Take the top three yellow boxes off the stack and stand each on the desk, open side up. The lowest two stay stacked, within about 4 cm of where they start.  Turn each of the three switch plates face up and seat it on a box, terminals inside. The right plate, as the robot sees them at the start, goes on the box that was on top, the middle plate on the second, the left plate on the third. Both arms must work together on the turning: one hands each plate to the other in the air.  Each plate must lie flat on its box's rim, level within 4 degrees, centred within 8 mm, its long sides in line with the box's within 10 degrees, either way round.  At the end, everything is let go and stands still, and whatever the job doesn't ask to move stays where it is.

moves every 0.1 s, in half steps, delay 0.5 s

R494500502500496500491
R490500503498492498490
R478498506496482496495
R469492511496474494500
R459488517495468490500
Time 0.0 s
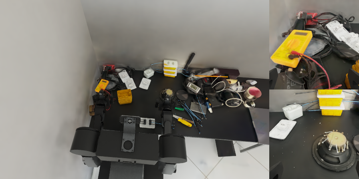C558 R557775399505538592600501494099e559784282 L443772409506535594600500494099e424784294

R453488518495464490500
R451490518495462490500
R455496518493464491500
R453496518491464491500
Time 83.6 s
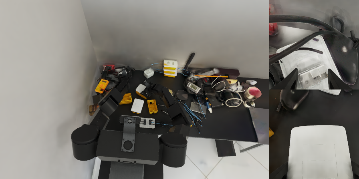C558 R518793431444573539557499582080e584751346 L476798475490559580599501511042e448741374

R495510492 L519482458e462532481
R496508494 L522482450e464532481
R496504496 L522486468502506502490
L520476478504506502490
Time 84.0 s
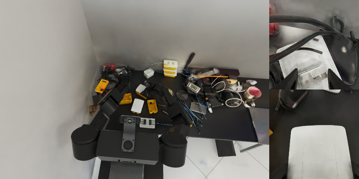C558 R518794431444573539557500582080e584751346 L477796474490560579599500513042e447741374

L506474479
L507472481
L503480484
L501488484
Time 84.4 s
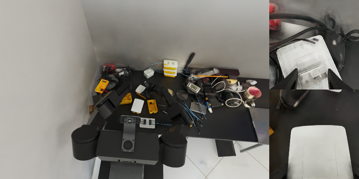C558 R517795430443573538556500583080e583752346 L480792468490561579599499514042e443745372

L497494488
L493496491
L491496491
L491494493
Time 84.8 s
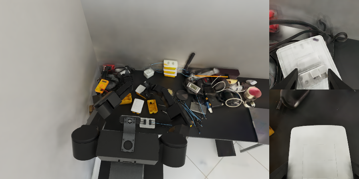C558 R517795430443573538556500583080e583752346 L483784465491560579599498513042e441745372

L493492493
L493490493
L494494496
L492500499
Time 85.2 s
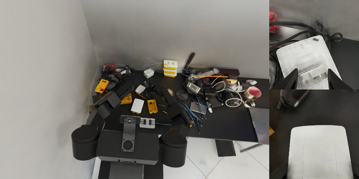C558 R517795430443573538556500583080e583752346 L484782464491560579599498512042e440745372

L492504497
L490504497
L490504497
L492502499
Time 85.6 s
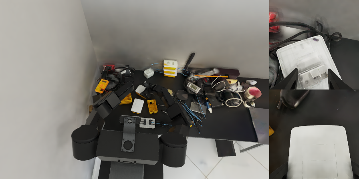C558 R517795430443573538556500583080e583752346 L485781463491560579599498512041e439745372

L496502498
L500504498
L500504498
L500504498
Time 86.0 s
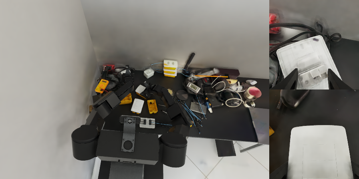C558 R517795430443573538556500583080e583752346 L484780463491560580599499512041e439745372

L500504498
L500504498
L500504498
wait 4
R500500500500498500518 L502498496500500496490
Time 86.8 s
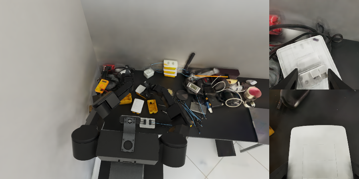C558 R517795430443573538556500583080e583752345 L484780463491559580599500512041e438745372

R502500500500498500518 L501496492501502492490
R504494502502500500514 L505490482505504482490
R506490500 L504486472506506473490
R510472495 L509480463507510465490
R511456491500500502500 L513474459509510461490
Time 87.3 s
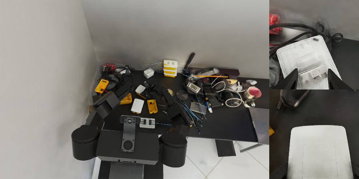C558 R517795429443573538556500583082e583752345 L484780462491559580599500512041e437746371

R517446489499504508500 L513470457509510459490
R521448484495508512500 L513468457509510459490
R514456475489512519500 L509466457509508461490
R508460471488514525500 L509468457509510461490
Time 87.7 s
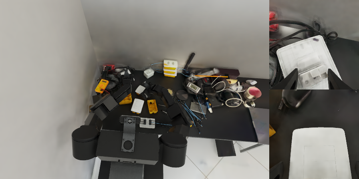C558 R516794429443573538556501583096e584752345 L484779458500557582599489508041e433751367

R504462470486514527500 L511468459509510461490
R506464469486516527500 L505470459509508461490
R506460469488518529500 L503470460509508461490
R505462465486516529500 L501470458509508463490
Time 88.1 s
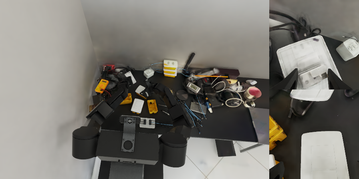C558 R517784426438569537560511580096e586753342 L487774448522548585592461499041e425761356

R505462467486516529500 L501470460509508463490e501538436
R506458469486516529500 L501470460509508461490e507536437
R501458468486514529500 L503474460507506459490
R497458468488514529500 L513472459507508461490
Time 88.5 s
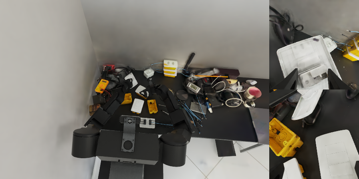C558 R517778421430561537564531571096e587758335 L490770441538536585580441489041e422768346

R495458468486516529500e478534456 L513468459509508461490
R491456467486516531500e472536454 L507468461509508461490
R489452467489516533500 L507474459507508459490
R495454466488514529500 L505474461507506461490
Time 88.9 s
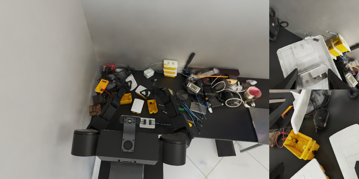C558 R517771414422548539562556555096e587764326 L490765431552517584560423479041e420775333

R497454466488514531500 L507474459507508461490
R495454468488516531500 L507472459507508461490
R495456466486518531500 L505476463507508461490
R493454466488516529500 L505476463507508461490
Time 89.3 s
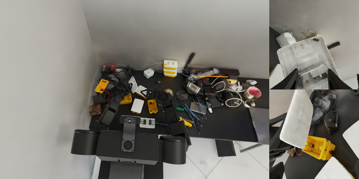C558 R517765408418537544554575539096e583771317 L493759422560497580536412470041e422779323

R496464478497508518500 L501492482500502478490
R498468480497508516500 L499502490499502484490
R503472482491512519500 L499490488502502480490
R496470476494510521500 L501494488500502480490e525508482
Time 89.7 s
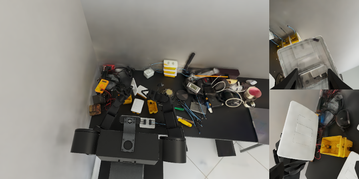C558 R516759402417525550540589522096e577776310 L495753413563475574510408461041e424782315

R497476486499504512500 L502502494499502486490
R501480490499504508500 L496502502497500490490
R503484490497506508500 L494500504497500492490
R501480486497506512500 L496496500499498492490
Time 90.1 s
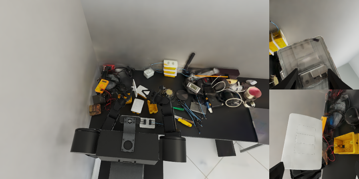C558 R516754399419517555529595512096e572779305 L496750408561464571496410457041e426783310

R499482486497506512500 L496498500499498492490
R501486492499506508500 L498500500497500492490
R501486492498504506500 L496500504498500494490
R501486492499504508500 L496500504498498494490
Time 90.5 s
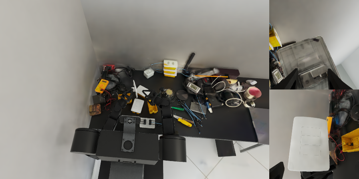C558 R515751396420513558522597508096e568781303 L496750407560461570490410457041e428784308

R501486492 L496500504
R502492494 L496500504
R504496498 L496502504e496498504
R504496500 L496502502
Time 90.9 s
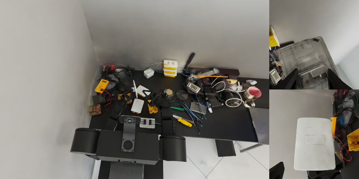C558 R515749395421510560516599504096e564782301 L496749406560459569489410457041e429784308

R502498498
R504496498
hold
hold
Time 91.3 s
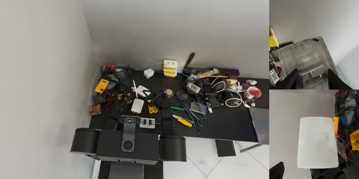C558 R515748394421509561513599503096e563783300 L496749406558458570487410458041e429784308

hold
hold
hold
hold
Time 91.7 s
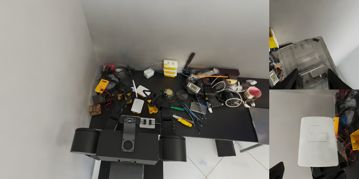C558 R515747394421508561513599504096e563783300 L495749406558459570487410458041e429784308

hold
R491502509
R481504516
R460508531498496500500
R440510547496494502500
R453504540
R457508536
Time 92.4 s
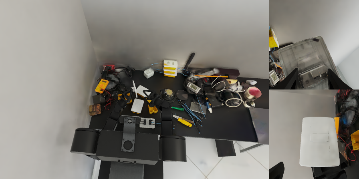C558 R515747394422508562513599504096e562783301 L496750406558459570487410458041e429784308

R455512540498498500500
R453508536496496502500
R464502527
R481504516
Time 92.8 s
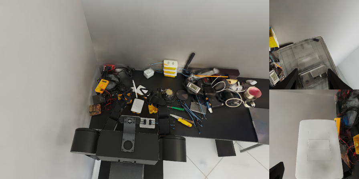C558 R507748400420507560511599503096e559782306 L496750406558459570487410458041e429784308

R485504511
R489500509e509496513
R491498507e509496513
R494500504
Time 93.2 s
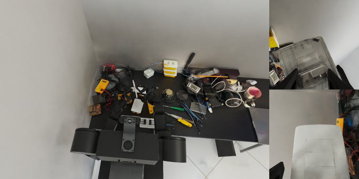C558 R501749405420507560511599502096e555782310 L496750406558459570487410458041e429784308

R500502506
R500502506502498496469
R500502504500498498468
R500504504500500498481
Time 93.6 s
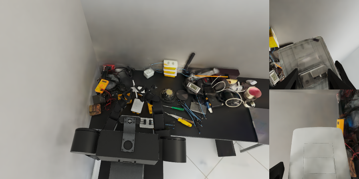C558 R499749406420506559509600502096e554782312 L496750406558459570487410458041e429784308

R500500502500500500487
R500500502500500500487
R500500500500500500487
hold
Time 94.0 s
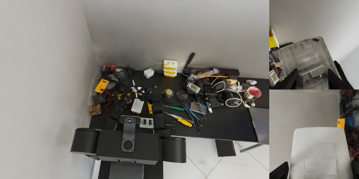C558 R499750406420507559510599502081e555782312 L496750406558459570487410458041e429784308

hold
L502500500500500500517
L502500500500500500517
L502500500500500500513
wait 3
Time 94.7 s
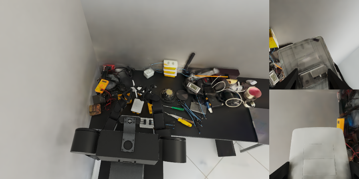C558 R499750406419507559511599502079e555781313 L495750406558458570487410458043e429784308

hold
L498502496
L493504493
L482510481
L471522468
R502502498502500496490 L456530453
R506506494501500492490 L450526446
R508506495502500494490 L459512463
R517510487505500486490 L461500467
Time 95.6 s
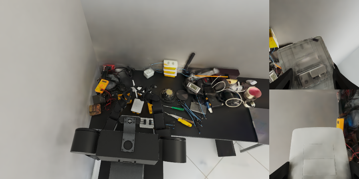C558 R499750406420508559511599502079e555781313 L495749406558458570487410458056e428784307

R524518478506502475490e551492488 L459488459
R533524467507502465490 L459488461
R537530461507500461490 L470490472
R533530457507500463490 L483486489
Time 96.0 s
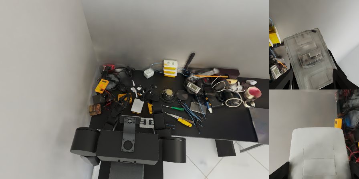C558 R500751406420510559514599502079e558781312 L489755396558460570487410459056e422784297

R533530457507500461490 L488492495
R531530455507498461490 L490502499
R533528457507500463490 L490502499
R533530457507500463490 L492502499
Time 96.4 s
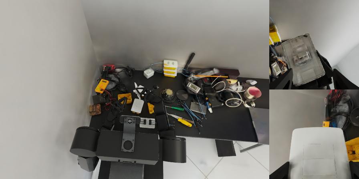C558 R506755402425524562536593507079e568779311 L484753390558459570487410459056e418782291

R531530455507498463490
R531530455505498461490
R531530457505500461490
R527528456505498463490e536482477
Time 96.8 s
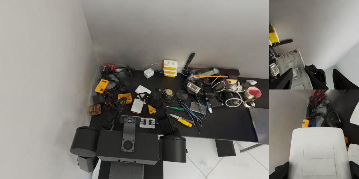C558 R513761397434539564558581510079e579775308 L483752390558458570486410458056e417782291

R529532456505498465490e532484473
R529534456505500465490
R533534455503500462490
R529532456503498464490
